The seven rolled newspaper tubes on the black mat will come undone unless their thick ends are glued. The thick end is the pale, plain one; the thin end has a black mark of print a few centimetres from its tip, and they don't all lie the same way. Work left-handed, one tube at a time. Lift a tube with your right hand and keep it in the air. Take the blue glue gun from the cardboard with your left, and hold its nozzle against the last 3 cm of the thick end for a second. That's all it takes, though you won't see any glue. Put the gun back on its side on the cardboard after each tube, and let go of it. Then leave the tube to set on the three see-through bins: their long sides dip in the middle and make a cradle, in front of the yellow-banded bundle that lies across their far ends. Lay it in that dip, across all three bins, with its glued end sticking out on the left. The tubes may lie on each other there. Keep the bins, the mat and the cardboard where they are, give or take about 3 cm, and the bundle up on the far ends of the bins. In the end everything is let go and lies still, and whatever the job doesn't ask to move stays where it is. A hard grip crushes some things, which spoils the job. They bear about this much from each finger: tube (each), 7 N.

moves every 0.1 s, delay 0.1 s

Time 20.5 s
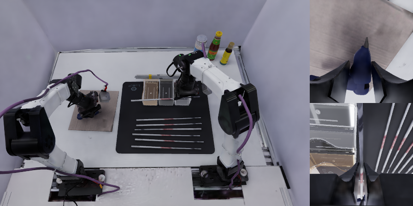C562 R525689359501600499505499400006 L425702347531594510536498407036

L553458479492459505490
L552464478490453506490
L550468478490449507490
L549469480490447507490
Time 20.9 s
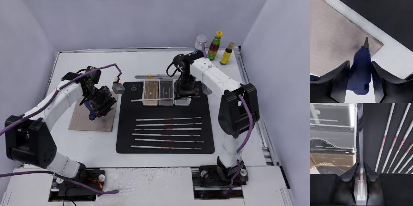C562 R525689359501600499505499400006 L444689343524596512561495421036

L549471481490446508490
L549476483489446509490
L548478484488446509490
L535488496490451509490
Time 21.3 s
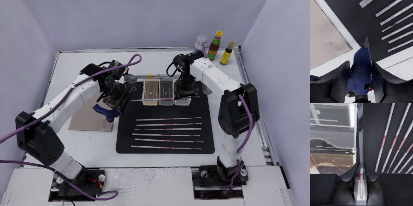C562 R525689359501600499505499400006 L463679340514598513588494454036

L520497506491457509490
L503507512493468508490
L492511515495478508490
L488508511497487506490
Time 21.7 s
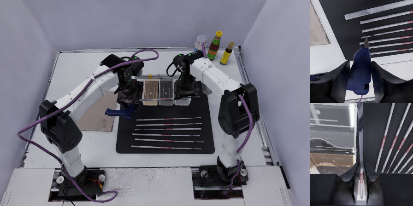C562 R525689359501600499505499400006 L475677342506599509599496487036

L488504509499492505490
L489501506500496504490
L491501503501498503490
L491501502501498503490
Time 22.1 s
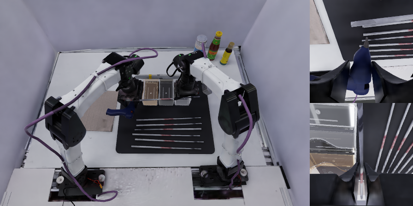C562 R525689359501600499505499400006 L474679344503600507600497495036

L491501502500498503490
L490501502500498503490
L490501502500498503490
L492501502500498503490
L494501500
L497501498
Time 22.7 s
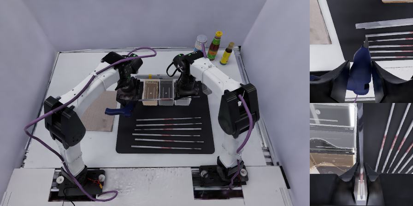C562 R525689359501600499505499400006 L472679345502600508600499496036

L498501498
hold
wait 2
L501509500
L501516500
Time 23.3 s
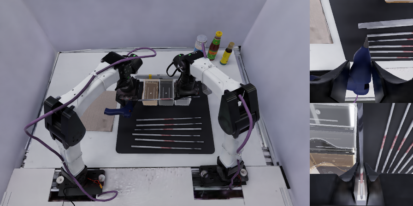C562 R525689359501600499505499400006 L472679345500600508600500497036

L502520501
L504520505
L506515508503501498490
L507512508503501498490
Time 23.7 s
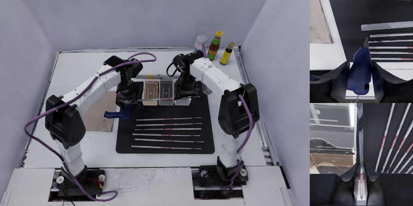C562 R525689359501600499505499400006 L470684344498600504600502497036

L506509507503501498490
L505507506
L505506504
L504505504
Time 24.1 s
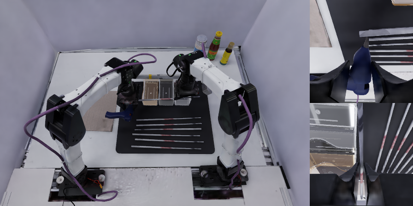C562 R525689359501600499505499400006 L471686344499600506600501497036

L504505504
L504505503
L504505503
L504505503
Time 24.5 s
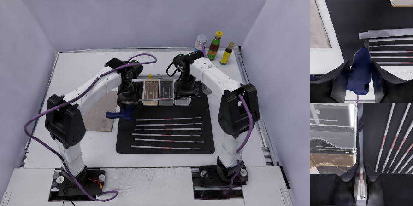C562 R525689359501600499505499400006 L471687345499600506600501497036

L504505503
L504505503
L504505503
L503504503
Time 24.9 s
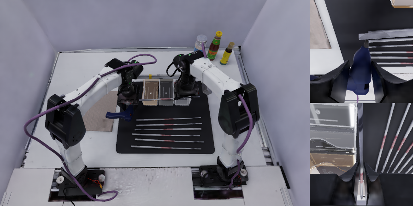C562 R525689359501600499505499400006 L471687345499600506600501497036

L504503503
L504503503
L503503503
L503503502
L502503501
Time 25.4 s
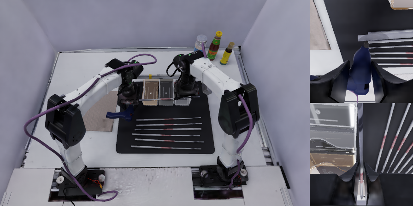C562 R525689359501600499505499400006 L472688345500600507600500497036

L502502500
hold
hold
hold
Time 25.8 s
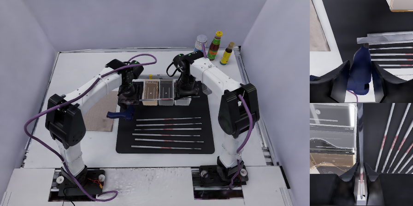C562 R525689359501600499505499400006 L472688346500600508600500497036

hold
L503501491
L505502483
L504501484
L505494491
L503487500504498498490
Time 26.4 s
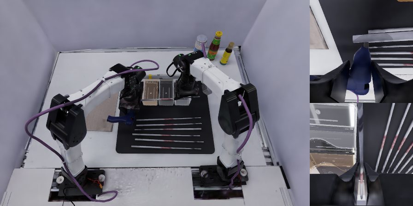C562 R525689359501600499505499400006 L472692341497600503600503495036

L502486502504498497490
L501486502504498497490
L501485502504498497490
L501482503504498498490
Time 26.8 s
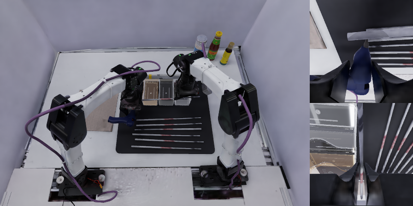C562 R525689359501600499505499400006 L473692341498600504600502495036

L500481503503499499490
L500481503
L499481502
L498486500
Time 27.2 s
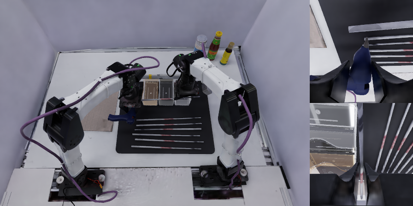C562 R525689359501600499505499400006 L474687342501600509600500496036

L497492499
L496497498
L497498498
L498498502
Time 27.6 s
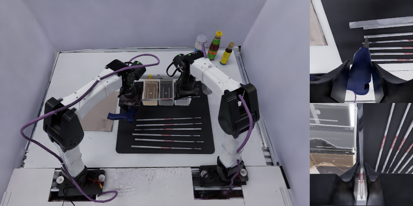C562 R525689359501600499505499400006 L474684342501600509600500496036

L498499506
L498500508
L497504510
L496507507497500502490
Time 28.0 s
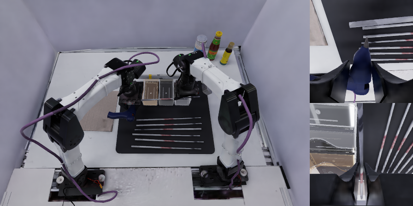C562 R525689359501600499505499400006 L474682343502599510600499496036

L496509505497500502490
L497509503497501502490
L497508502497501502490
L498508502497501502490
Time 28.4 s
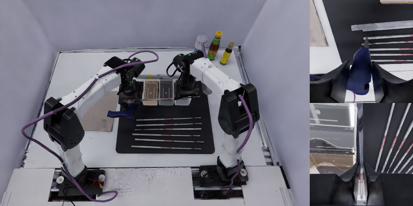C562 R525689359501600499505499400006 L474682344502599510600499498036

L498508501497501502490
L498508501497501502490
L498505500
hold
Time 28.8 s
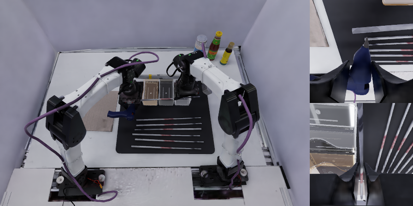C562 R525689359501600499505499400006 L474684345500600508600500497036

hold
hold
hold
hold
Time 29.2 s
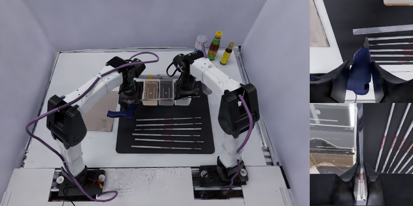C562 R525689359501600499505499400006 L473684345500600508600501497036

hold
L500502501
L499504503
L498505504
L498506504
L498507503
L499508502
L500508502
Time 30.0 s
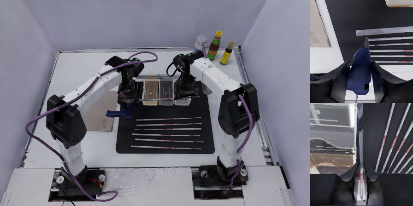C562 R525689359501600499505499400006 L472684345499600507600501497036

L500509502
L501509501
L501509501
L500510500
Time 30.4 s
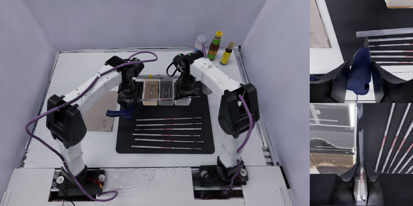C562 R525689359501600499505499400006 L472684346500600508600501497036

L500510500
L500511500
L500510500
L500511500
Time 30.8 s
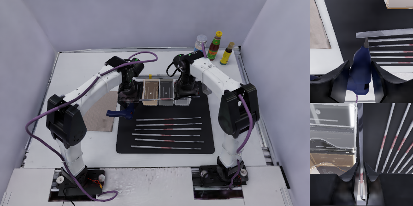C562 R525689359501600499505499400006 L472685346500600508600501497036

L500511499
L500510499
L500510499
L500509499
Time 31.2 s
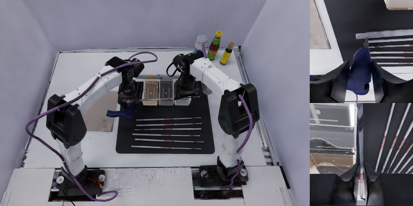C562 R525689359501600499505499400006 L472685346500600508600501497036

L500509499
L500507499
L500504500
L500502500
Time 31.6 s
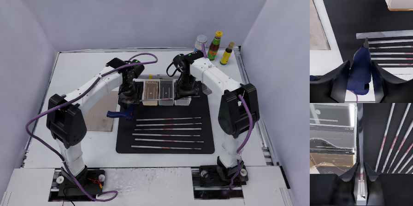C562 R525689359501600499505499400006 L472687346499600507600501497036

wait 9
L500489498502500498490
L500478496505500497490
L499477483506509496490
L498477470507517495490
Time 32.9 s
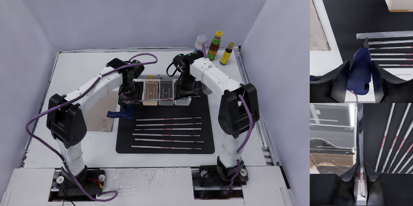C562 R525689359501600499505499400006 L472687346500600508600501496036

L482486471508528494490
L470495482509536493490
R500500505500501501500 L460505501510541492490
R500499511 L454510516511544492490
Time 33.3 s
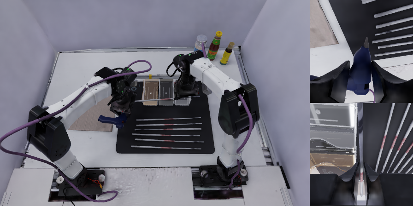C562 R525689359501600499505499400006 L464686335505599509597498474036

R499499519501502502500 L454512525512546491490
R500499525501503502500 L457512526512549491490
R502500527500503503500 L458511526513551490490
R501499527500503503500 L459511525513551490490
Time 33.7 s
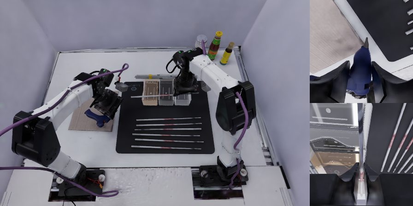C562 R524688365500600501503501400006 L446693339514599509581493442036

R501499525499502503500 L462517523514552490490
R501499522498501502500 L466523522514552490490
R500499521498500502500 L481530517511543492490
R501501521497500501500 L493533514509532493490
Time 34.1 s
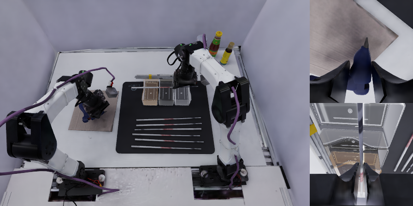C562 R524688376498600504499504400006 L430700344525596508551493414036

R502503516496499501500 L504529511507521495490
R502506511496499501500 L508522510507513495490
R502508502496499501500 L508514511506507496490
R502508496496499501500 L507510510505504496490
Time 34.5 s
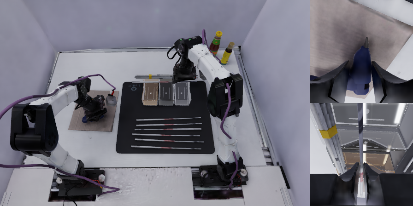C562 R525689383497600504499504400006 L428710345529596504532495405036

R501504495497499501500 L507506508504502496490
R500504495497499501500 L507505506503502496490
R501504495497499501500 L507503504502501496490
R501504495497499501500 L507502504502501496490
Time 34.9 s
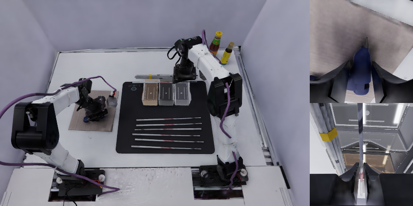C562 R525690383498600504499504400006 L428712346529595506530497405036

R500503495497499501500 L506501503501501496490
R501503495497499501500 L506500502501501496490
R501504495497499501500 L506500502501501496490
R501504496 L506500502501501496490
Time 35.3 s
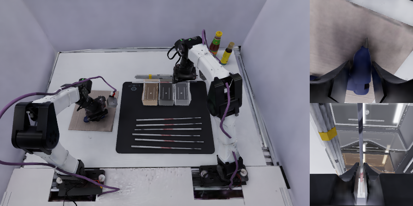C562 R524690383497600504499504400006 L428713346530595507530497405036

R501511496497500500500 L506500502501501497518
R501518496497500499500 L505500501500500498518
R501523497497500499500 L503500500500500499518
R499523502
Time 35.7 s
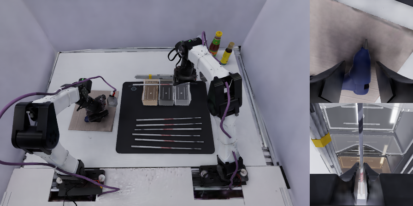C562 R525693381498600499500499400006 L429712347532594507529498404052

R498519506501500500500 L499488499
R497515508 L496475498
R497511508 L495469498
R497509507 L494464500
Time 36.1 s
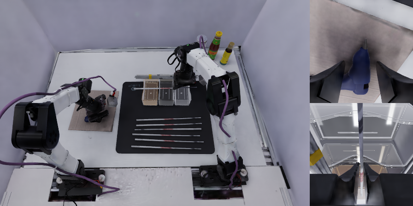C562 R526699380499600496500496400006 L429712347533594506529496404053

R498505506 L493464500
R498503506 L494465498
R498501506 L495473497
R498500506 L497479498
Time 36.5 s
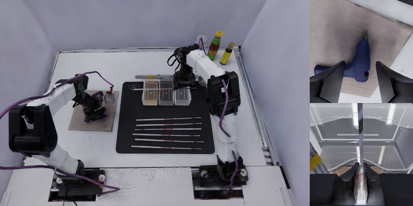C562 R525701380498600496500496400006 L428705347533594507529497404053

R498500505 L497484498
R498500505 L498486500
R498500505 L498486501
R499500503 L498486502
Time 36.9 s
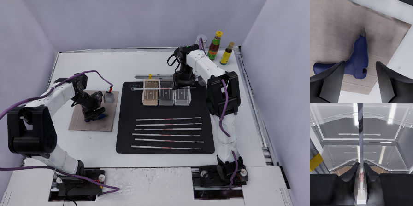C562 R525701381497600498500498400006 L428704346533594505529495404053

L498487503
L498491502
L499496500
hold
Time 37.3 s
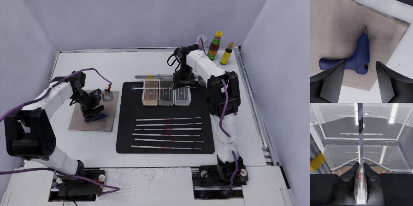C562 R525701382497600499500499400006 L428700347533594508529498404053

hold
hold
hold
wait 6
R501499500499500499513
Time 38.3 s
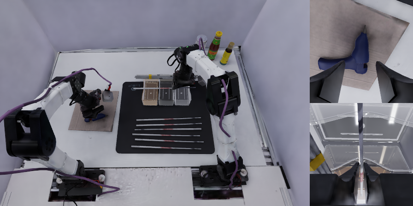C562 R525701382497600499500499400006 L428700347533594508529498404053

R501499500499500499513
R501499500499500499511
hold
R500490499
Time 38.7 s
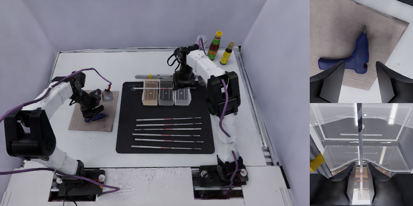C562 R525701381498600498500498400019 L428700347533594508529498404053

R499482497
R500475492500486500500
R501470487500473500500
R503471479500452500500
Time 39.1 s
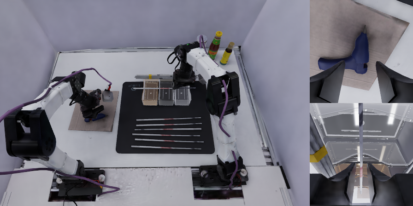C562 R525697381498600498504498400019 L428700347533594508529498404053

R504475471500436500500
R505484463499425499500
R505488459499419500500
R504488459501416501500
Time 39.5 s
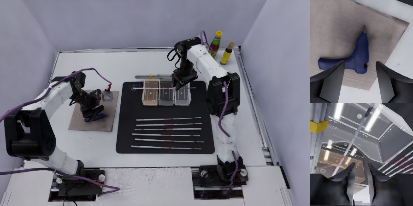C562 R526693375499600496553497415019 L427700347533594508529498404053

R506488458501415502500
R507487460503415502500
R507486465504414504500
R505490469505414505500
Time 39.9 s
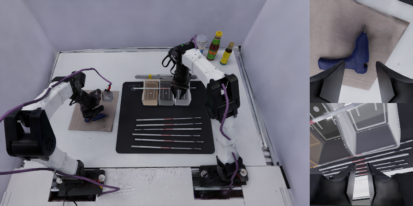C562 R528692361503600491597495477019 L427700347532594508529498404053

R504494473505415506500
R503501476505415507500
R502507480505416507500
R499514486505416508500
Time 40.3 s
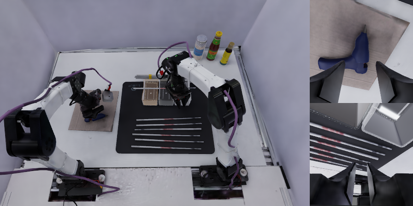C562 R530693349505599491585500552019 L427700347532594508529498404053

R496518491505416509500
R494520497505425509500
R492519501505435509500
R490514505506456508500
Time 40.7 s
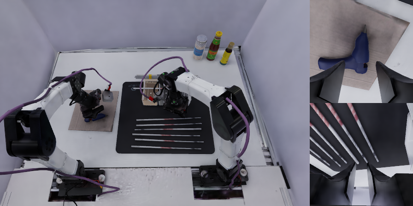C562 R533699341507599492528506596019 L427700347532594508529498404053

R489510506506473507500
R489503507506485507500
R490499506505491506500
R491497505504494506500
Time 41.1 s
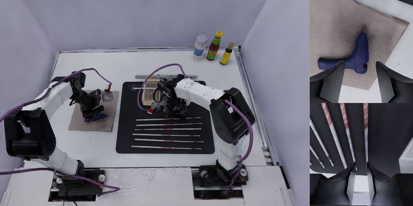C562 R532704342505600494501506600019 L427700347532594507529498404053

R492496503504496505500
R493496502503497505500
R493496501503497504500
R494496501502497504500
